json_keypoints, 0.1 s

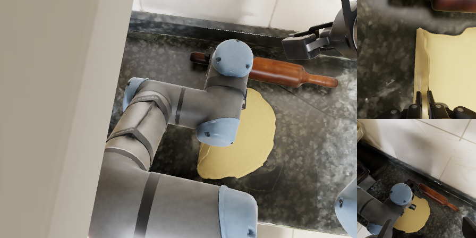R 378 -317 618, 48 -1 -88, -2 -100 0, 88. L 483 -235 73, 2 5 -100, -48 -88 -6, 10. Camera 118 12 1336, 29 -12 -95, -39 -92 0
{"right": {"points": [319.8, -316.3, 723.5, 378.5, -263.7, 618.2, 376.8, -371.2, 618.5]}, "left": {"points": [479.7, -241.6, 193.0, 475.3, -248.6, 72.4, 489.7, -222.3, 74.0]}}

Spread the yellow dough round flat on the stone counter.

{"left": {"points": [484.5, -231.6, 195.9, 479.7, -239.1, 75.3, 494.2, -213.6, 76.7]}}
